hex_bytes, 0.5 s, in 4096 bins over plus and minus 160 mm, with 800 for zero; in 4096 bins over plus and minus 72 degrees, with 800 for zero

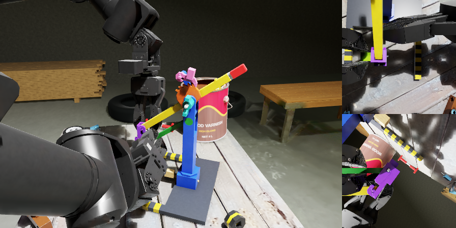R -33 326 573, 13 14 98, -56 -81 19, 10. L -65 347 624, -3 97 -23, -96 4 29, 18. Camera 467, 0 41 91, 100 0 0

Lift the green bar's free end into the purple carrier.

7F87F67F9800800800FFF7FD82F813A11807886FFF
